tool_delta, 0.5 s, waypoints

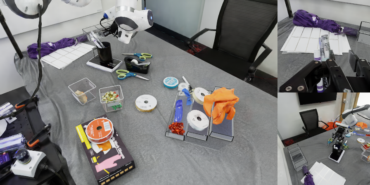R -225 444 1013, -78 38 49, 53 -2 85, 31. Camera 631, -3 67 74, 100 4 0

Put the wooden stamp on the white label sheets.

R436314431506438503505
